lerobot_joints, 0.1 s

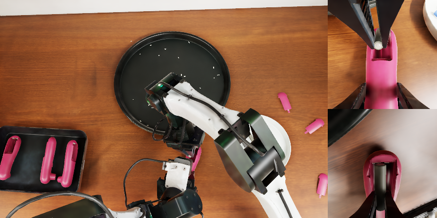R joints 41 136 106 -86 -5 58, 251 -9 42, -38 -22 -90, -23 -92 32, 9. L joints -67 92 17 29 -32 -44, 191 2 34, 70 -35 -63, -27 -94 22, 31. Camera 29 37 925, 37 3 -93, 0 -100 -3
{"right_j1.pos": 41.3, "right_j2.pos": 135.8, "right_j3.pos": 105.5, "right_j4.pos": -86.1, "right_j5.pos": -4.6, "right_j6.pos": 57.8, "right_grip.pos": 10, "left_j1.pos": -67.3, "left_j2.pos": 92.3, "left_j3.pos": 17.1, "left_j4.pos": 28.9, "left_j5.pos": -32.1, "left_j6.pos": -44.0, "left_grip.pos": 32}

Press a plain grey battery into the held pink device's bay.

{"right_j1.pos": 41.2, "right_j2.pos": 136.6, "right_j3.pos": 106.0, "right_j4.pos": -86.1, "right_j5.pos": -5.6, "right_j6.pos": 58.4, "right_grip.pos": 0, "left_j1.pos": -67.3, "left_j2.pos": 92.3, "left_j3.pos": 17.1, "left_j4.pos": 28.9, "left_j5.pos": -32.1, "left_j6.pos": -44.0, "left_grip.pos": 19}
